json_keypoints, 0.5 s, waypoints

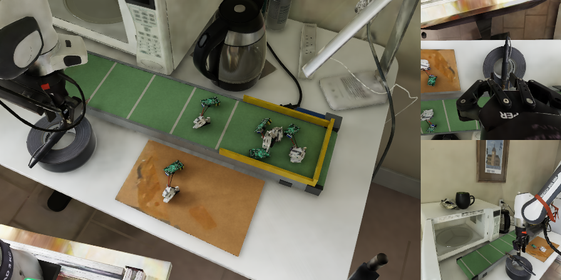R 343 29 116, -14 4 -99, 21 98 1, 46. Camera -52 -413 818, 51 12 -85, 23 -97 0
{"arm": {"points": [359.4, 23.5, 234.7, 336.1, -3.7, 115.5, 349.9, 61.1, 116.5]}}

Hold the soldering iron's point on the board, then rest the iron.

{"arm": {"points": [366.2, 41.1, 237.8, 338.7, 14.4, 119.4, 353.7, 78.7, 119.8]}}
